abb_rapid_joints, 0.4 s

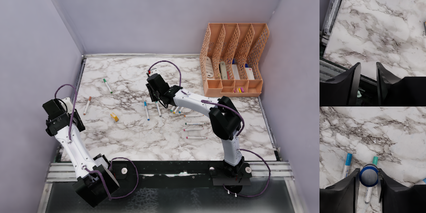R joints 48 117 90 -16 17 14, 389 66 106, 67 31 -67, 44 -90 1, 27. L joints 38 54 51 -57 6 9, 167 423 153, 45 22 -87, 45 -89 0, 25. Camera -160 44 959, 48 -1 -88, -1 -100 0
T_ROB_R: MoveAbsJ [48.0,117.5,90.3,-16.4,17.1,13.9], vmax, fine, tool0;
T_ROB_R: g_MoveTo 27.0;
T_ROB_L: MoveAbsJ [37.6,54.1,51.2,-57.0,6.4,9.1], vmax, fine, tool0;
T_ROB_L: g_MoveTo 25.2;

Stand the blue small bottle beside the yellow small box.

T_ROB_R: MoveAbsJ [59.1,126.1,104.2,-17.4,10.9,7.5], vmax, fine, tool0;
T_ROB_R: g_MoveTo 12.7;
T_ROB_L: g_MoveTo 25.8;
